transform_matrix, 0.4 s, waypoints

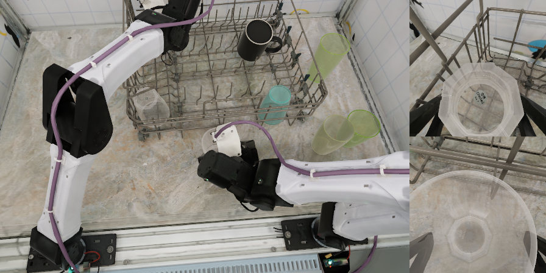R 214 -72 52, 73 14 -67, 24 -97 6, 96. L 550 105 156, 73 44 -51, 46 -88 -10, 68. Camera -48 -4 686, 44 -4 -90, -8 -100 0
right matrix: 0.643 0.244 0.726 0.214 0.204 -0.968 0.144 -0.072 0.738 0.055 -0.673 0.052; gripper: 0.096
left matrix: 0.497 0.462 0.735 0.550 0.163 -0.881 0.443 0.105 0.852 -0.101 -0.513 0.156; gripper: 0.068

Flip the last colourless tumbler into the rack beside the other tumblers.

right matrix: 0.627 0.271 0.731 0.223 0.189 -0.962 0.195 -0.057 0.756 0.015 -0.654 0.060; gripper: 0.061
left matrix: 0.539 0.456 0.708 0.554 0.158 -0.881 0.447 0.103 0.827 -0.129 -0.547 0.126; gripper: 0.084
